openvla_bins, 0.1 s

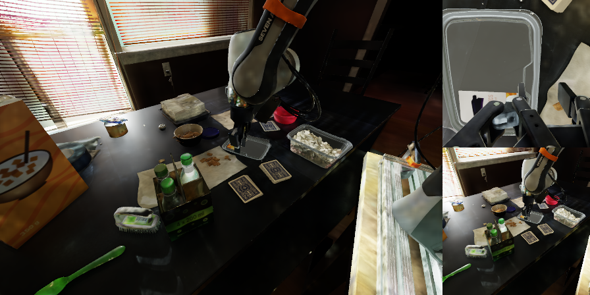R 70 -3 616, 4 80 60, -49 53 -69, 41. Camera 412, -4 -80 -60

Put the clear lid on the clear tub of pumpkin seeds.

128 128 128 128 128 128 119
